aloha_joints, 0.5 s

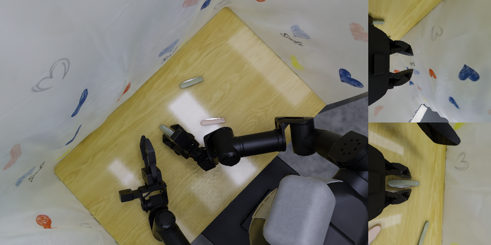R joints -21 -10 53 -87 -56 25 -57, 487 11 10, 70 0 -71, 0 -100 0, 38. L joints -7 19 -17 -71 83 15 -51, 516 92 179, 70 -62 35, -47 -3 88, 45. Camera 359 62 1412, 7 -9 -99, -76 -65 0
[-0.116, 0.324, -0.300, -1.236, 1.453, 0.254, -0.883, 0.49, -0.369, -0.179, 0.923, -1.513, -0.978, 0.439, -1.003, 0.41]

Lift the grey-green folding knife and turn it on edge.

[-0.116, 0.324, -0.300, -1.236, 1.453, 0.254, -0.883, 0.50, -0.344, -0.241, 0.927, -1.725, -1.066, 0.505, -1.151, 0.50]
